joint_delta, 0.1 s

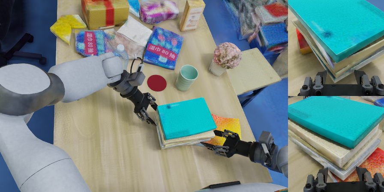R joints -107 -24 13 130 65 21 11, 321 -192 70, 56 55 -62, 70 -71 1, 56. L joints 150 61 -85 -74 -56 -16 57, 422 -18 61, -37 -62 -69, -86 50 1, 56. Camera 74 209 872, 48 -20 -85, -16 -98 14

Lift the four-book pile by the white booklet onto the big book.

R535494472505492541486494 L508532481500474492503494
